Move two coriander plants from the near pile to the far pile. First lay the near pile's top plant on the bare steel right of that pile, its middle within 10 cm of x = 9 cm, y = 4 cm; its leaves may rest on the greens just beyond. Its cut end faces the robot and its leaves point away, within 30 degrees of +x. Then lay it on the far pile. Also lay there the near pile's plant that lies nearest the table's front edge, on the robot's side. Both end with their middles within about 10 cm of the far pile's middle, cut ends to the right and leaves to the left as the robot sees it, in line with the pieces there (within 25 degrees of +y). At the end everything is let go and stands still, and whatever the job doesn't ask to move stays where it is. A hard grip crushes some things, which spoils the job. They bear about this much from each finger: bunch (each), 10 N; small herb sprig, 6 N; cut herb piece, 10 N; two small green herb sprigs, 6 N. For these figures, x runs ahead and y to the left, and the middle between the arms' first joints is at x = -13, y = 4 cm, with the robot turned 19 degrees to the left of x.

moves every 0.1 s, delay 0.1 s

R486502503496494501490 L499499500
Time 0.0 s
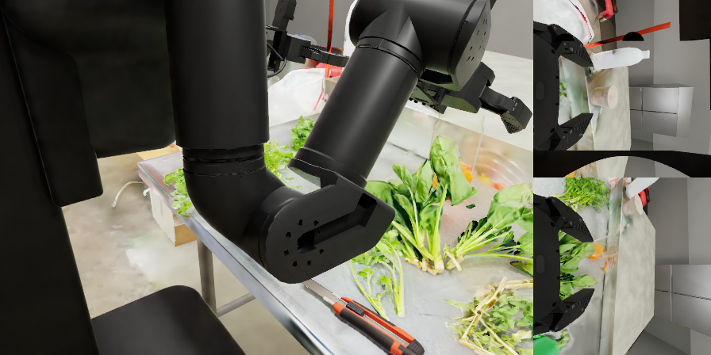C529 R591567423560558555567500426108e502560340 L552568537587526542543500410108e423565466

R472503507492487502490 L499498501
R467500510491484502481 L498496501e490497514
R468500509491485501486 L496494502e486495518
R473502504490486501481 L494492503
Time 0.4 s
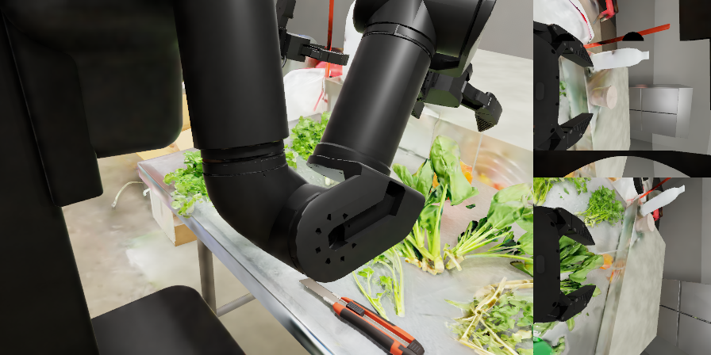C529 R579569426547566559580496440094e510557336 L551567537587526542543499410108e421565468

R472503506489485501487e547473479 L494491501
R472503506489485501481e545472486 L492488504
R470503507490485502486 L492487505e489495514
R471504508490485502481 L491486505e487494516
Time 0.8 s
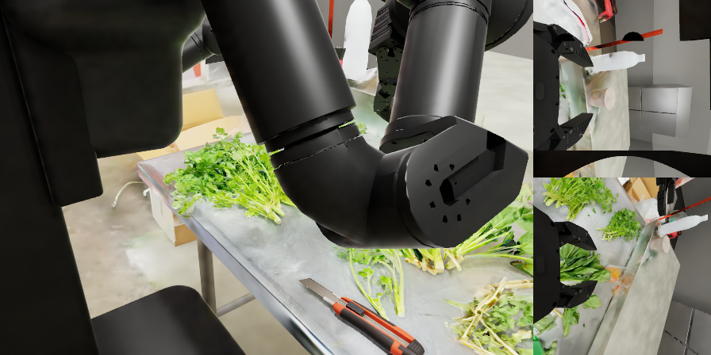C529 R565570429533576557591491459074e527547329 L549563538587526541543499410108e419564471

R471504508491484501487e537472503 L490486504
R472505507490484501481e537469503 L491486504
R472506506490485501486 L491485506
R472507508490486501472 L491486505
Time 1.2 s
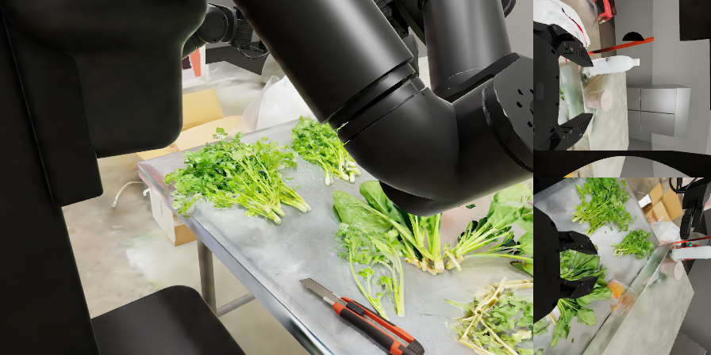C529 R552573432518584551598491482054e541538331 L545558540587526542543500410108e415562475

R469508508491486502478e527476519 L492486504
R479506505494490501485e521478510 L494491502
R480507504494490500494 L495492502e494497507
R472511506492488501500 L495493502e494496507
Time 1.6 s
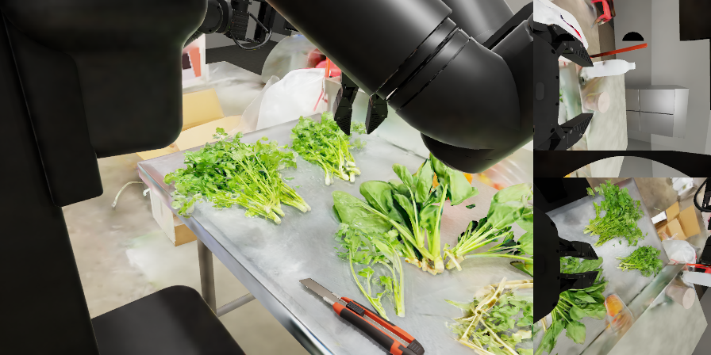C529 R541576434507590544600492500030e550530338 L543553541587526541543500410108e414561477

R477508506494490501500 L495494504
R480508506495491501500e513484519 L496495502
R479510506494490501500e514482520 L496496502
R481509504494490500500 L497496502
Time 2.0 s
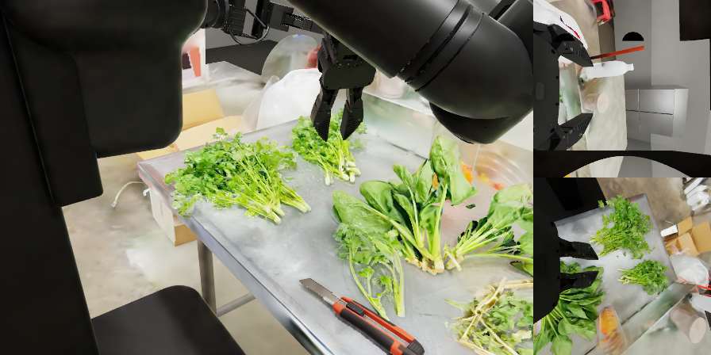C529 R531580436499593536599496515029e554527346 L541551542587526542543500410108e413561479

R489504503497495500500 L498498501
R490504503497496500500 L499498500
R490505503497495500500e508485512
R489505503497495501500e509483511 L499498500
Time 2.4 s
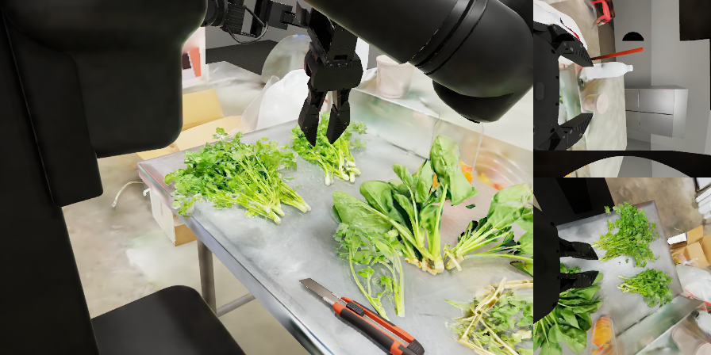C529 R525583437495595530597498524029e556524353 L541550542587526542543500410108e413560479

R495503501498496500500
R495503502498497500500
R493502502498497500500e506487509
R493502502498497500500e507483509
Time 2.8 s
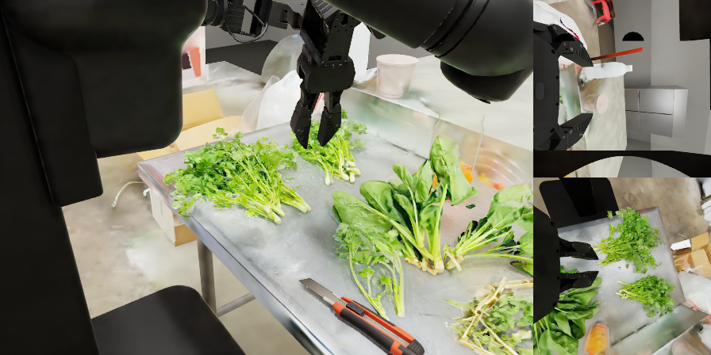C529 R522584438492596527596500529029e558520357 L540550543587526542543500410108e413560479

R496502501498496499500
R496502501499497500500
R498501501
Re504491501
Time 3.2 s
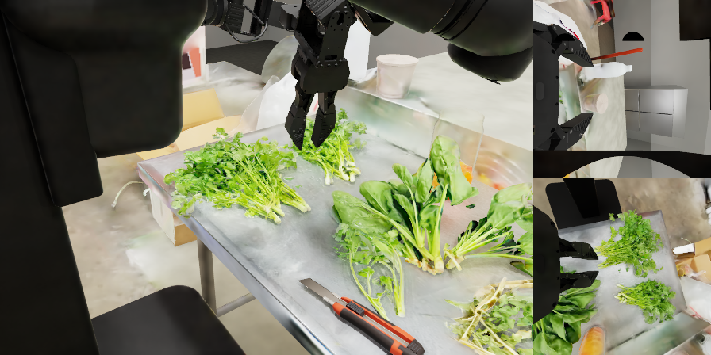C529 R520585438492597525595500533029e560516359 L540549543587526542543500410108e413560479

Re504491501
R502500500
hold
hold
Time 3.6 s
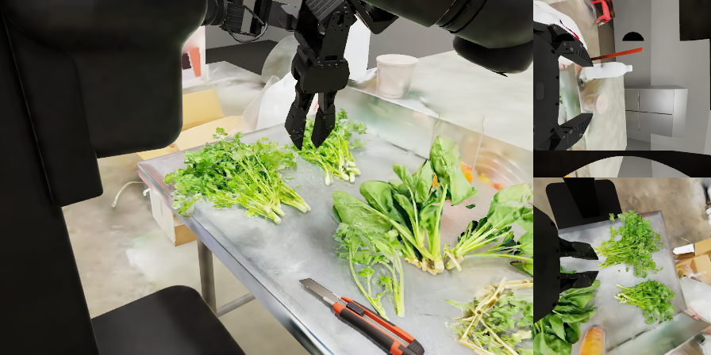C529 R520585438491597525594500533029e560514359 L540549543587526542543500410108e413560479

hold
hold
hold
hold
hold
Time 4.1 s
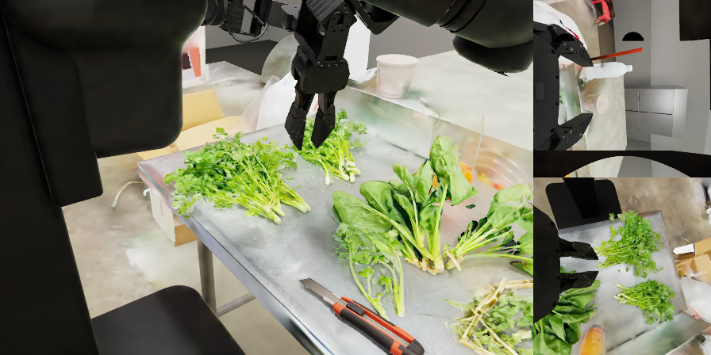C529 R520585438491597525595500533029e560514360 L540549543587526542543500410108e413560479

hold
R492510492496500498500
R484520485493500497500
R486516488494499499500
R488516488494500499500e501495511
R486521486493501497500e499496515
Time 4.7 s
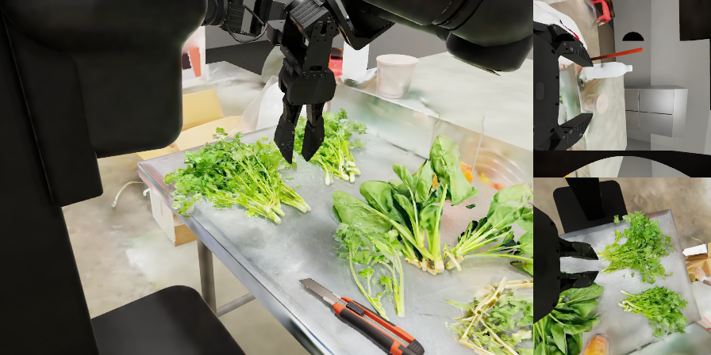C529 R515591434494598518595500533029e560515363 L540549543587526542543500410108e413560479

R489516487495499498500
R489514489495499498500
R489515489495500498500
R486517488494499499500
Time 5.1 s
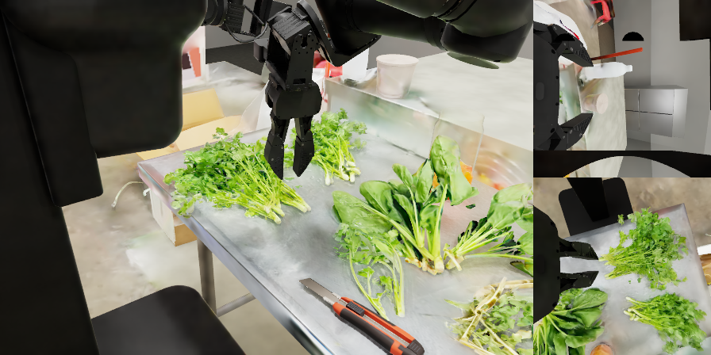C529 R510597430497599510595499532029e559515368 L540549543587526542543500410108e413560479

R493510492496500499500
R493508494497500499500
R494509494
R493509493497500500500
